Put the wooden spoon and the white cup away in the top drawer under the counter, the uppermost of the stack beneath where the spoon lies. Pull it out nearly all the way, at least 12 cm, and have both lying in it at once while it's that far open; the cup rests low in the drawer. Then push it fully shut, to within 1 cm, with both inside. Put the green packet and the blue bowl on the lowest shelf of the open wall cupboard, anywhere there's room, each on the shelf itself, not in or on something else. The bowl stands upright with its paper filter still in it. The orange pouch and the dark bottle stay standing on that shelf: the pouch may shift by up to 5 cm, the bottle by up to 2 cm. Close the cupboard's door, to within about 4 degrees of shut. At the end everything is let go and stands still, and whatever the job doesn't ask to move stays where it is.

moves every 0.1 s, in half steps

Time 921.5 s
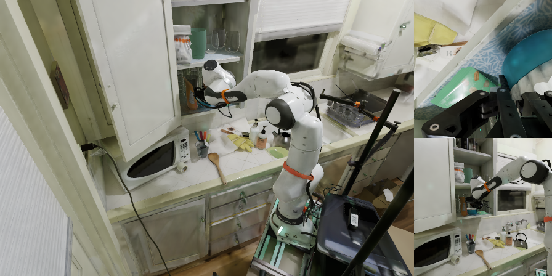C537 R508678575505584554412477542009e579614446

R498502496
R498502496
hold
hold
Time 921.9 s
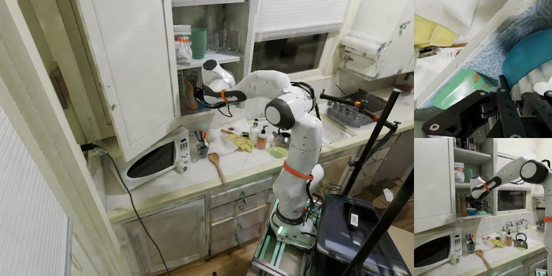C537 R507678574505584553412478542009e579614446

hold
hold
hold
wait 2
R501500498500500500526
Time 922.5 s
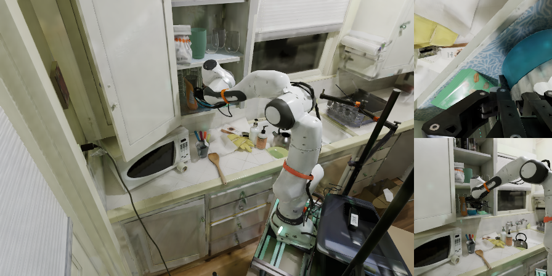C537 R508678574505585553412478543010e579614446

R501500498500500500526
R501500498500500500525
R501500498500500500516
R501500498500500500507
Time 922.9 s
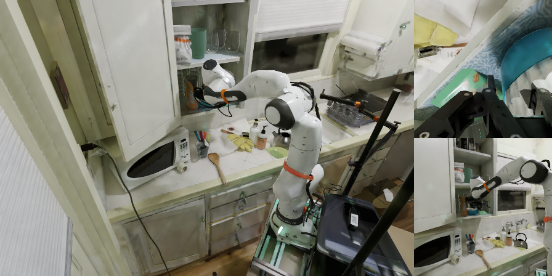C537 R508678574505585553412478543036e579614446

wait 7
R500476484
R498452468
R501432444
R505420426
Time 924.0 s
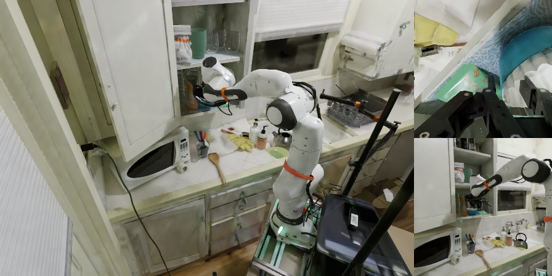C537 R507673571505585553412478543035e581613443

R516424393
R528434368
R534448339496496491465
R537458319496492484465
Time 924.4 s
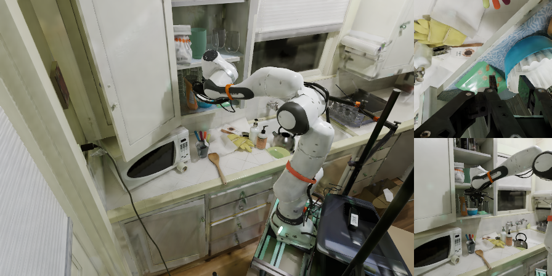C537 R509662558506585553412480542032e586610434

R517472309496482472468
R501482309497470463477
R481494318502458454487
R471500331505450449500
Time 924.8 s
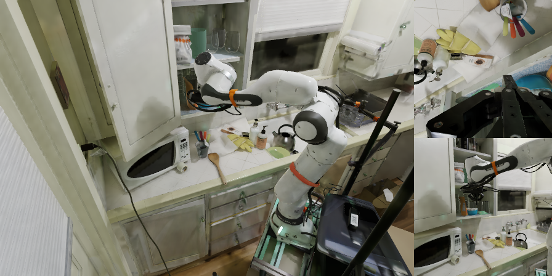C537 R506657525513585550404499528000e593609420

R461504341510444448500
R454506348510440448500
R445506355514436450500
R436504361513434452500
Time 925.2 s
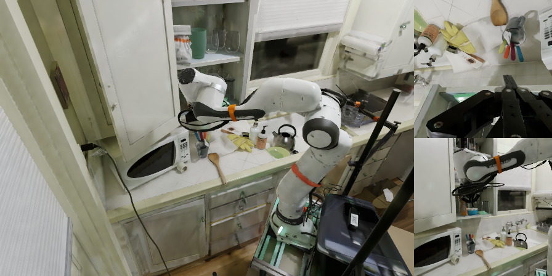C537 R496658499517580557403523497000e595609415

R424506370516432454500
R413506377517432456500
R395512388519432458500
R381516396519432458500
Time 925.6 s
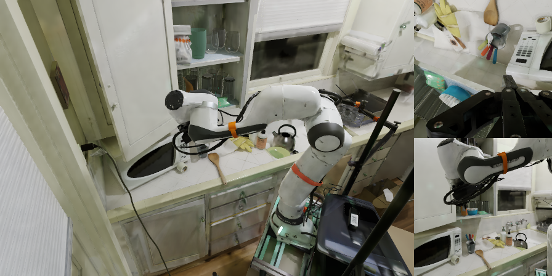C537 R483660477512573567416544467000e593609413

R367518403520432459500
R356518406521430461500
R349516406523430462500
R343516403523430465500
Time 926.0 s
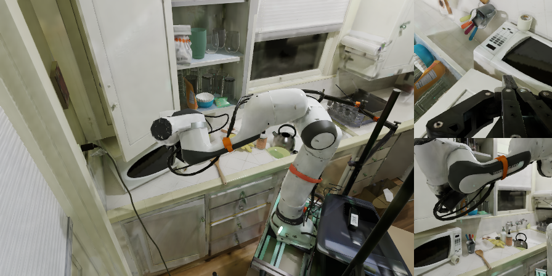C537 R465663461500564576443563447000e584610416

R340516401523432465500
R336518401525432466500
R334520412527438467500
R333522420529444468500
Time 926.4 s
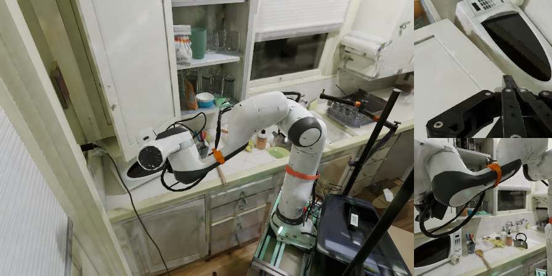C537 R445666446483556581475577442000e571613420

R333526439531452472500
R333528451533458473500
R335530468533464476500
R334532477532470477500
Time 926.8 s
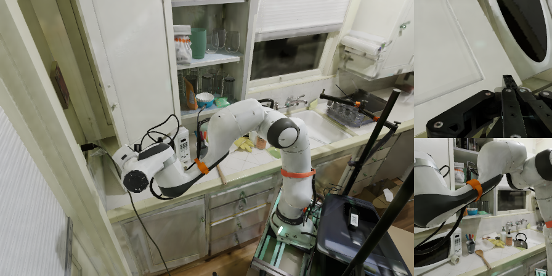C537 R424669440472545585499588453000e554621423

R346530484527474479500
R358526487523478481500
R388518488517484487500
R414508488512488491500
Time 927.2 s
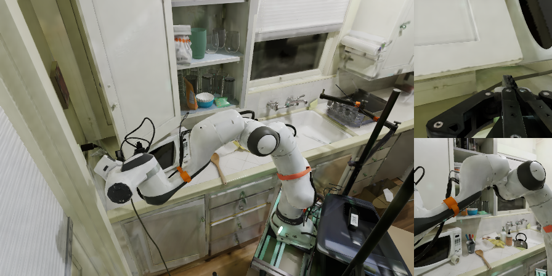C537 R407675440468540586512592462000e540631423

R443498487509492496500
R462492486507494500500
R473488486506494501500
R479488485506496501500
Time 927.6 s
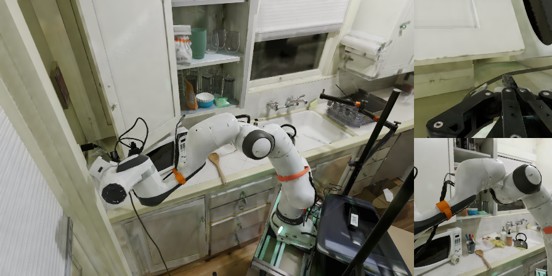C537 R403675440467540585515591462000e537634423

R480490486505496503500
R480492486505496503500
R484496488505496503500
R488498493
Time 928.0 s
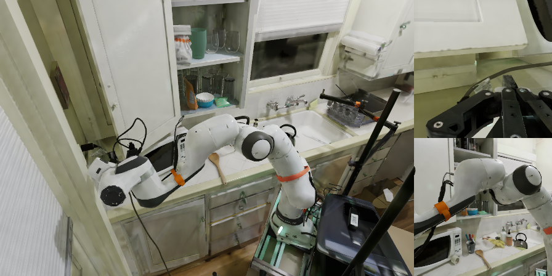C537 R402674438466538586514592464000e536635422

R492500498
R496500502
hold
hold
